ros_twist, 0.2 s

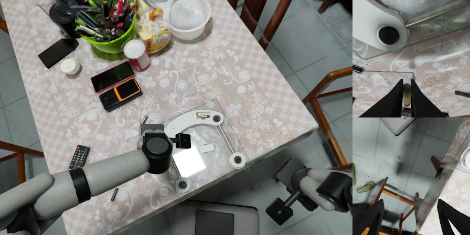R 288 -154 133, -1 0 -100, 64 77 0, 66. L 364 245 74, -3 26 -97, -99 -13 -1, 9. Camera 240 70 809, 29 14 -95, 11 -99 -11

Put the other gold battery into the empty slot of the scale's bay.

right_twist: {linear: {x: 0.000, y: 0.000, z: 0.000}, angular: {x: 0.00, y: 0.00, z: 0.00}}
right_gripper: {position: 0.066}
left_twist: {linear: {x: 0.095, y: -0.081, z: -0.019}, angular: {x: -0.08, y: -0.08, z: -0.06}}
left_gripper: {position: 0.003}
